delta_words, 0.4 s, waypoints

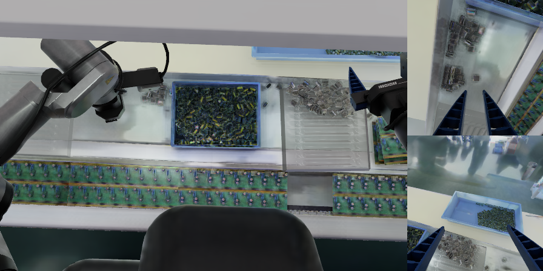R 322 884 295, -18 58 80, 97 -3 24, 101. L -197 1058 273, 3 100 3, 26 2 -96, 26. Camera 1125, 0 98 19, 100 0 0

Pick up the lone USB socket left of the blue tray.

L right 7 down 49 near 1 tipnear 2 cw 4 tipleft 2 close 1
